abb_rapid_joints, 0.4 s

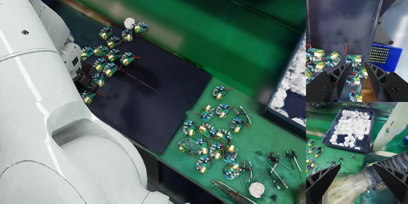R joints -21 12 0 -131 96 37 -20, 357 -316 229, 53 14 -83, 25 -97 -1, 89. L joints -39 -33 120 -98 -39 -8 -10, 181 519 54, 0 0 -100, -98 -18 0, 46. Camera 39 141 805, 31 20 -93, 55 -83 0
T_ROB_R: MoveAbsJ [-21.2,11.9,-0.2,-130.7,95.9,36.6,-19.6], vmax, fine, tool0;
T_ROB_R: g_MoveTo 89.3;
T_ROB_L: MoveAbsJ [-38.9,-33.5,120.0,-97.6,-39.1,-7.9,-10.1], vmax, fine, tool0;
T_ROB_L: g_MoveTo 45.6;

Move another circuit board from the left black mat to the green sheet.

T_ROB_L: MoveAbsJ [-32.3,-30.2,113.6,-94.3,-37.8,-6.3,-10.1], vmax, fine, tool0;
T_ROB_L: g_MoveTo 30.1;
